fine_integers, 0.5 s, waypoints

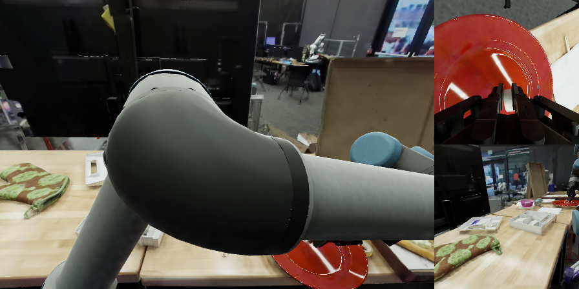R 451 -371 57, -13 51 -85, 7 86 50, 12. Camera 15 -242 518, 83 29 -47, 34 -94 3
45125,-37054,5746,-549,-28878,-7918,1200

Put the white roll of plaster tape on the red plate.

45195,-36832,5096,-554,-28857,-7934,34
